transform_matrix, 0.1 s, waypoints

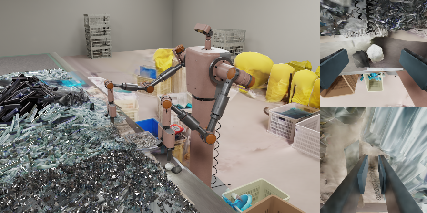R 605 -305 -9, 0 0 -100, 5 -100 0, 15. L 455 416 75, 1 0 -100, 4 -100 0, 78. Camera 952 1672 844, -33 -88 -34, -94 35 0
right matrix: 0.999 0.051 0.003 0.605 0.051 -0.999 0.001 -0.305 0.003 -0.001 -1.000 -0.009; gripper: 0.015
left matrix: 0.999 0.036 0.011 0.455 0.036 -0.999 -0.002 0.416 0.011 0.002 -1.000 0.075; gripper: 0.078

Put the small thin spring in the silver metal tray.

right matrix: 0.999 0.053 -0.003 0.604 0.053 -0.999 0.001 -0.304 -0.003 -0.001 -1.000 -0.013
left matrix: 0.999 0.035 0.011 0.455 0.035 -0.999 -0.002 0.416 0.011 0.002 -1.000 0.075
